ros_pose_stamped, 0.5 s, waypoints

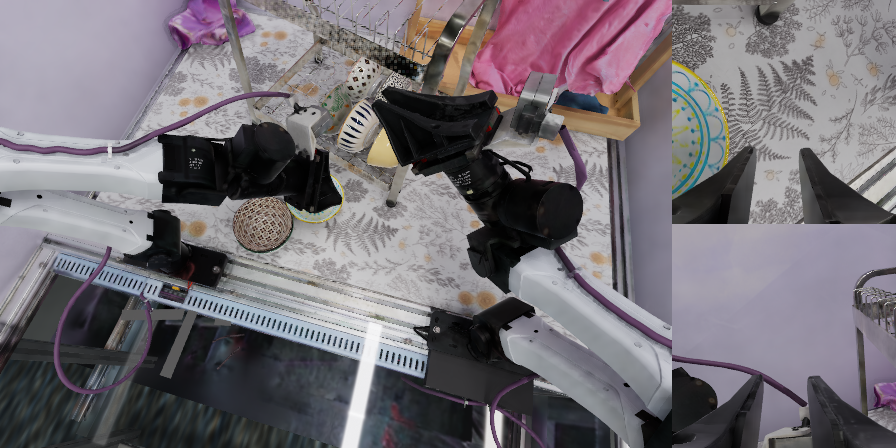R 169 -47 386, 30 76 58, 95 -28 -13, 24. L 159 24 148, 57 -61 -55, -44 -79 43, 23. Camera -135 -64 705, 39 11 -91, 26 -96 0
right_pose: {position: {x: 0.1694, y: -0.0472, z: 0.3861}, orientation: {x: -0.400, y: -0.227, z: -0.691, w: 0.557}}
right_gripper: {position: 0.0245}
left_pose: {position: {x: 0.1594, y: 0.0240, z: 0.1484}, orientation: {x: 0.872, y: -0.126, z: 0.368, w: 0.298}}
left_gripper: {position: 0.0231}

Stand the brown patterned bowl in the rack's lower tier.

right_pose: {position: {x: 0.1695, y: -0.0473, z: 0.3861}, orientation: {x: -0.401, y: -0.226, z: -0.691, w: 0.557}}
right_gripper: {position: 0.0241}
left_pose: {position: {x: 0.0536, y: 0.1077, z: 0.1483}, orientation: {x: 0.850, y: -0.333, z: 0.407, w: 0.026}}
left_gripper: {position: 0.0240}
